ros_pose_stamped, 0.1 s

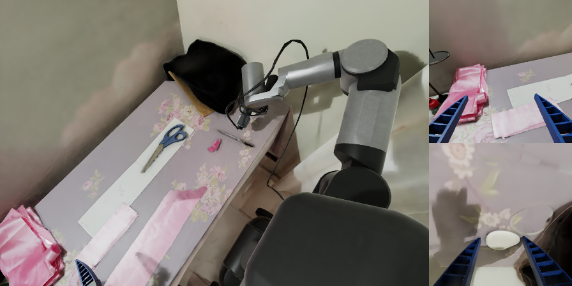R 331 -491 15, 5 -34 -94, 99 12 1, 66. L 436 316 174, 93 -26 -25, -27 -96 -3, 102. Camera 192 5 757, 22 -33 -92, -82 -57 1
right_pose: {position: {x: 0.3310, y: -0.4915, z: 0.0145}, orientation: {x: 0.654, y: 0.736, z: -0.112, w: 0.131}}
right_gripper: {position: 0.0656}
left_pose: {position: {x: 0.4360, y: 0.3156, z: 0.1742}, orientation: {x: 0.782, y: -0.117, z: 0.608, w: 0.074}}
left_gripper: {position: 0.1022}

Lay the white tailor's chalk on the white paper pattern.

right_pose: {position: {x: 0.3318, y: -0.4915, z: 0.0113}, orientation: {x: 0.654, y: 0.737, z: -0.112, w: 0.132}}
right_gripper: {position: 0.0659}
